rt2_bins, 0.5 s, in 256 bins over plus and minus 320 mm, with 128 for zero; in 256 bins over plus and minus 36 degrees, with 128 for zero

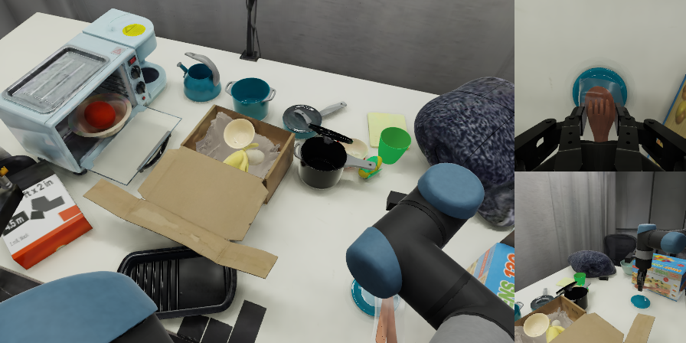R 506 -137 102, 0 0 -100, 8 -100 0, 32. Camera 164 -2 777, 57 22 -79, 36 -93 0

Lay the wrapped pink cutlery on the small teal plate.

0 141 129 112 128 128 128 255
